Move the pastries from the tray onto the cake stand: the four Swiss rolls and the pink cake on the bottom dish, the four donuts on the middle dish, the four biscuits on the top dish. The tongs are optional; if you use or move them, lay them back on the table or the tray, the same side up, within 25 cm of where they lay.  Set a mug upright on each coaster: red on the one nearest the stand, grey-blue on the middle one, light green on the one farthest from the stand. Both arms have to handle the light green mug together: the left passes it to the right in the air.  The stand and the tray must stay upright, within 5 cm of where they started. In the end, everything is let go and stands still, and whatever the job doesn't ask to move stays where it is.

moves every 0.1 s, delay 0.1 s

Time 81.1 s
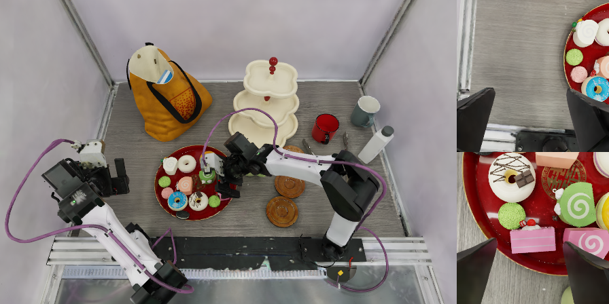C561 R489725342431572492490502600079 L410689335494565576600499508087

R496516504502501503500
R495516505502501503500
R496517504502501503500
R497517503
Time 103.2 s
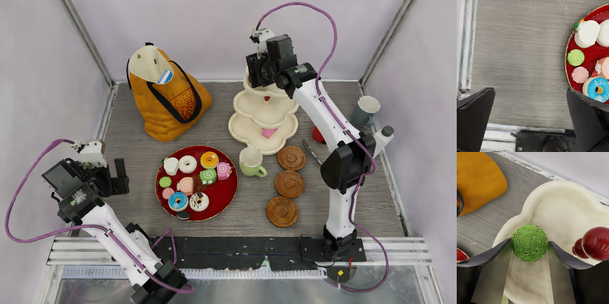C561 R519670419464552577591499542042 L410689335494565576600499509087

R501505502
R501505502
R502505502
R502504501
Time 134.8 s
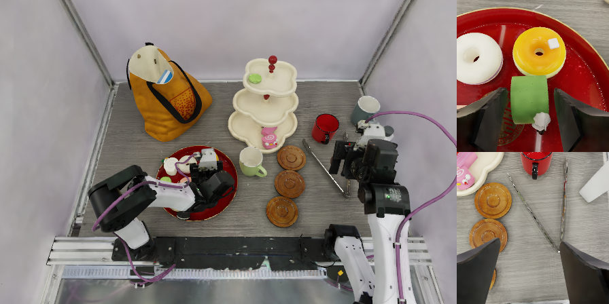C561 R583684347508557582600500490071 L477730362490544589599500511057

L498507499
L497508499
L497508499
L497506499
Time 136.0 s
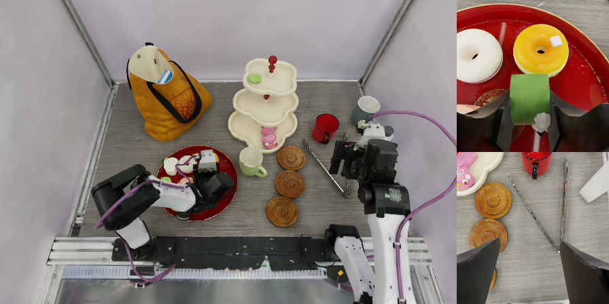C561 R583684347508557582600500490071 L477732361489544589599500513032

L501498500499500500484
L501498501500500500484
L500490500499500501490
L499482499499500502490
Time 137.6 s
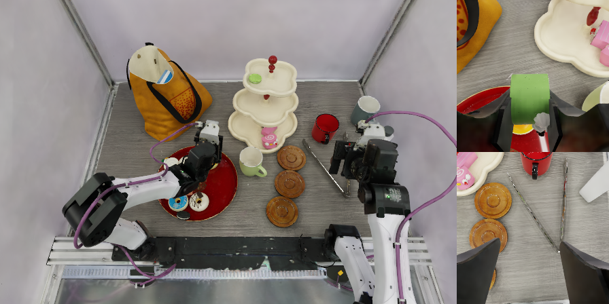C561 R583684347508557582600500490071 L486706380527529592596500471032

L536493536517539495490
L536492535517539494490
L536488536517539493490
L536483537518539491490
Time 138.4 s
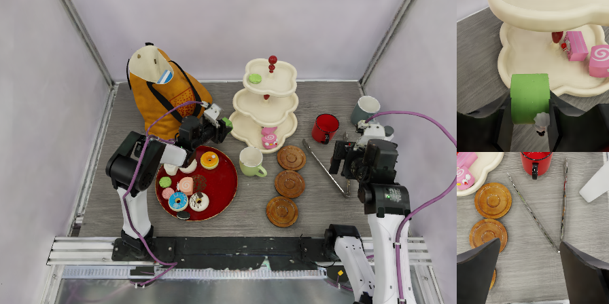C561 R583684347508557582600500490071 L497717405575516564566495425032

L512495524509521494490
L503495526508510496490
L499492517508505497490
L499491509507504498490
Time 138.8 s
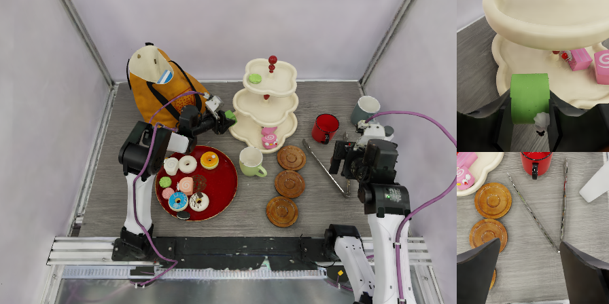C561 R583684347508557582600500490071 L500718414582511556557495418032

L500491502506505498490
L500491500506505498490
L500491500506505498490
L500491501506505498490
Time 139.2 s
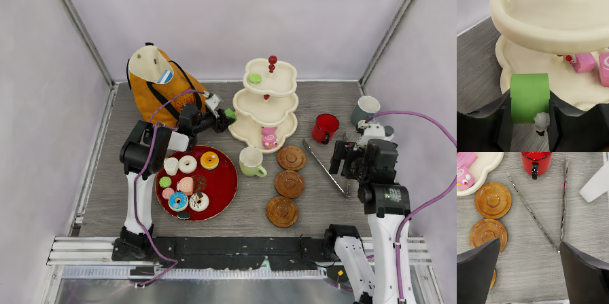C561 R583684347508557582600500490071 L500718414582511556556495417032

L500492501505504498490
L500493501504503499490
L501496499503502500490
L501498499
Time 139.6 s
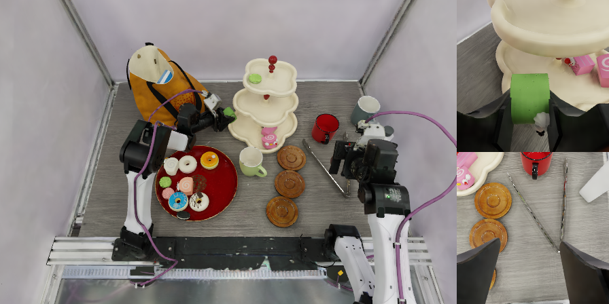C561 R583684347508557582600500490071 L499716415584507553553498415032

hold
hold
hold
L506507510500498500490
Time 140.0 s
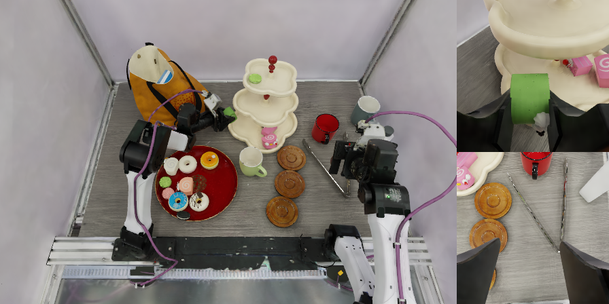C561 R583684347508557582600500490071 L500716414585507552553498415032

L513512518
L522520524
L527526524498497501490
L527526516498498501490
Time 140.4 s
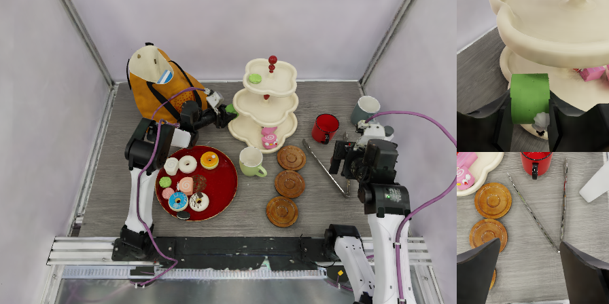C561 R583684347508557582600500490071 L503720421585505553553500415032

L524524510
L515524505498498500490
L509524504497498501490
L505518502498498500490
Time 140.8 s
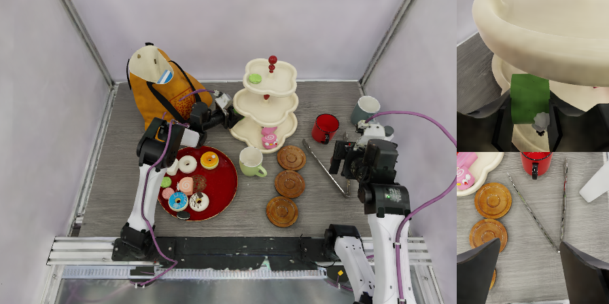C561 R583684347508557582600500490071 L509727424585506552552499415032

L505509501
L504500501
L504497501
L504498501
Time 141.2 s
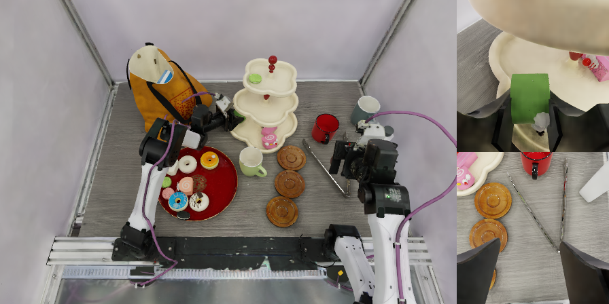C561 R583684347508557582600500490071 L509730424585507552552499415032

L504499500
L504499500
L504500499
L502500500
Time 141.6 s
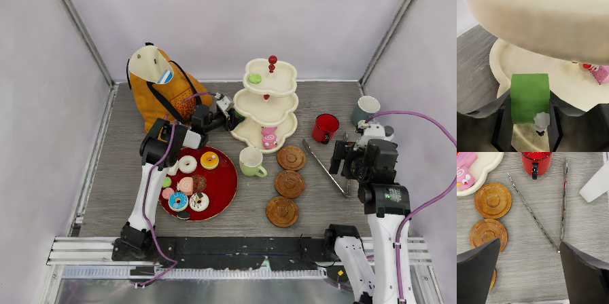C561 R583684347508557582600500490071 L510729424584506553553499415032

hold
hold
hold
hold
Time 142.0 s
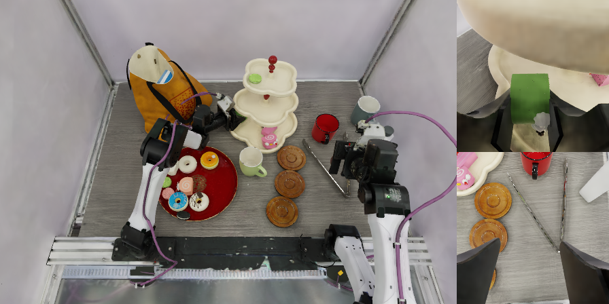C561 R583684347508557582600500490071 L510729424584506554554499416032

hold
L499501500499500500520
L499501500499500500520
L499501500499500500517
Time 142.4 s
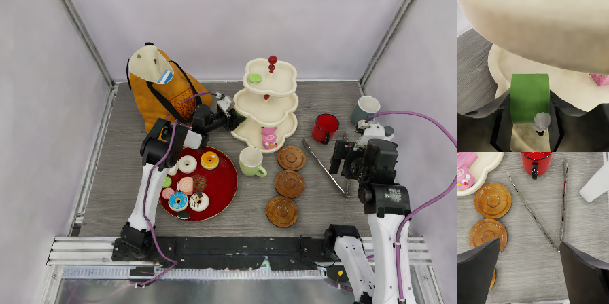C561 R583684347508557582600500490071 L510729424584506554554499416050

hold
L499500499
L498498498
L496492497
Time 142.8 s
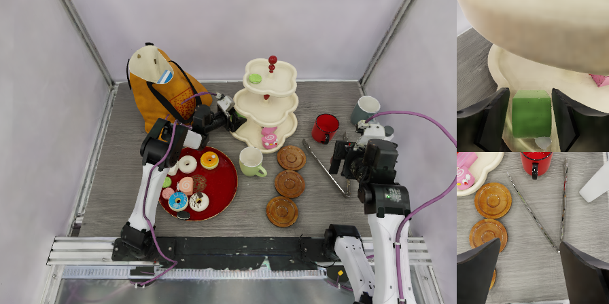C561 R583684347508557582600500490071 L510729424584506554554499416051

L495487495499500501500
L487477488
L479467481500501501500
L470456475502502500500
L465448473504503499500
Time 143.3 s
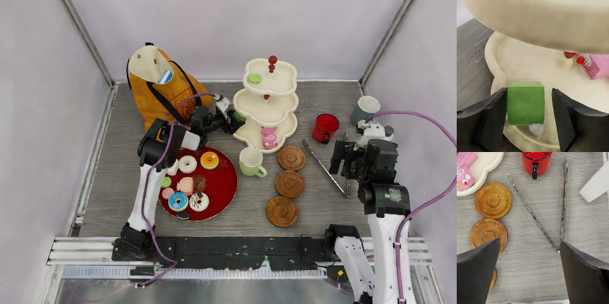C561 R583684347508557582600500490071 L506726420584509554554496416051

L462467464498501507500
L463489455492499516500
L466500442486498521500
L466505435484498524500
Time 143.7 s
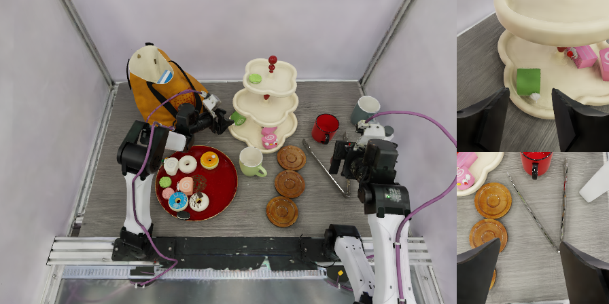C561 R583684347508557582600500490071 L495717410582517554556497417051

L466505432483498523500
L467505432483498522500
L468508432483499522500
L469512429481499522500
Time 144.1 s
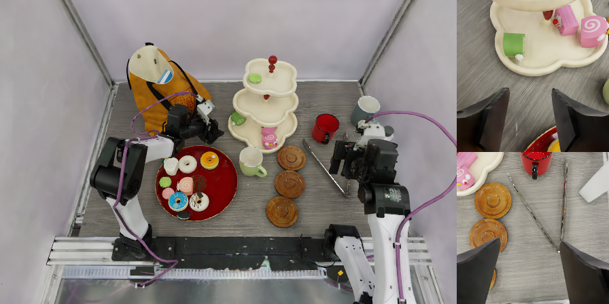C561 R583684347508557582600500490071 L486712394575537555560497420051

L472515431482500520500
L473516434483500519500
L484514457493501511500
L495511478503502505500
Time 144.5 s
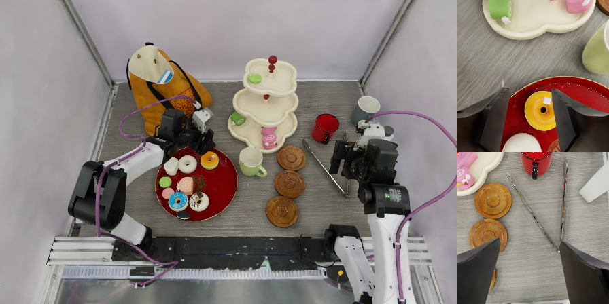C561 R583684347508557582600500490071 L480710380567553551562497422051

L500520485503503502500
L501525485501503501500
L502518489500503501500
L502513491500503501500
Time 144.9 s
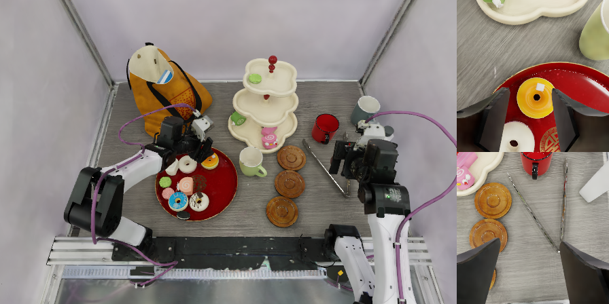C561 R583684347508557582600500490071 L479715376567553551562498421051

L502508494500503501500
L502508493500503501500
L502508492500503501500
L501509492500503501500
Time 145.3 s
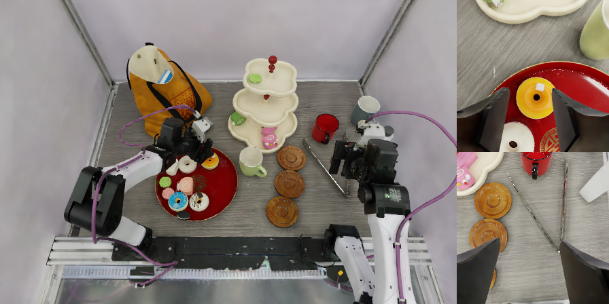C561 R583684347508557582600500490071 L479715377567553552562498421051

L501508492499503502500
L501505495
L501502497
L501502498
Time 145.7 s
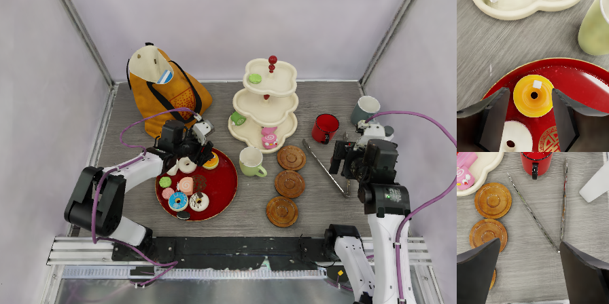C561 R583684347508557582600500490071 L479717375568554551560499420051

L500501498
L500501498
L500501498
L500501498
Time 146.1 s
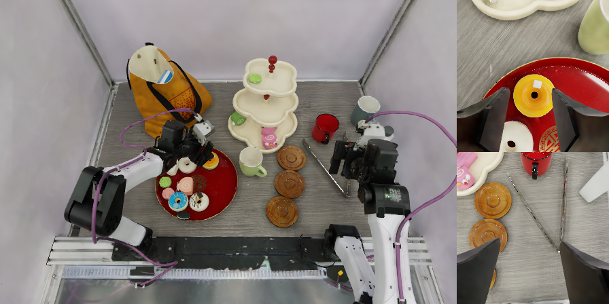C561 R583684347508557582600500490071 L479717375567554550560500420051

hold
hold
hold
hold
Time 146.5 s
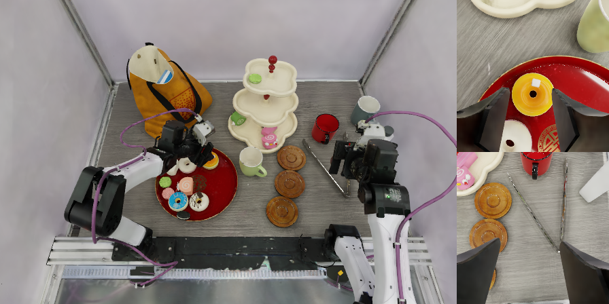C561 R583684347508557582600500490071 L479718374568555549560499420051

hold
hold
L501504501501500499535
L503509500501500499535
L503515500501500498526
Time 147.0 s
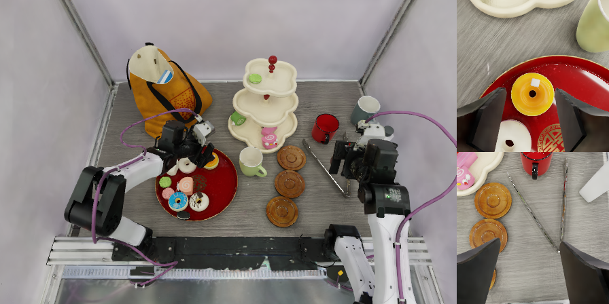C561 R583684347508557582600500490071 L479718374568555549559499420085

L503518500
L503517502503500498500
L503514504504499498500
L504513506505499498500
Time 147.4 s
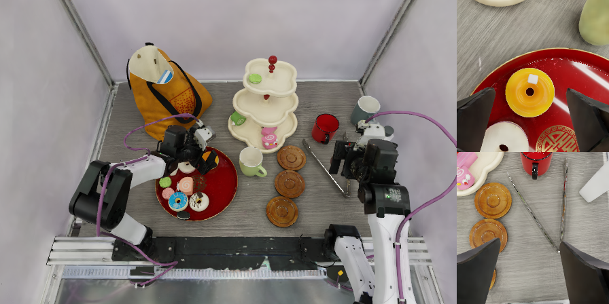C561 R583684347508557582600500490071 L479726373568556548559497419086

L504515507505499497500
L502517505504499498500
L501519502502499499500
L501510502
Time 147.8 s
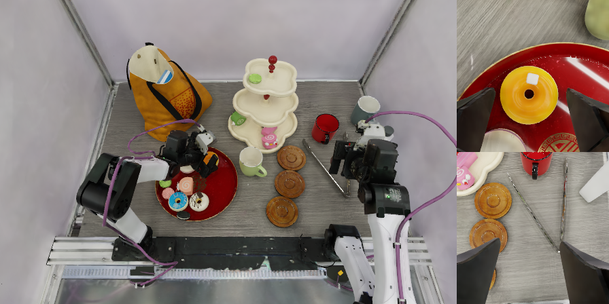C561 R583684347508557582600500490071 L480733373568556548559497419086

L501501504503499498500
L501496505504499498500
L501496504503499498500
L500498502
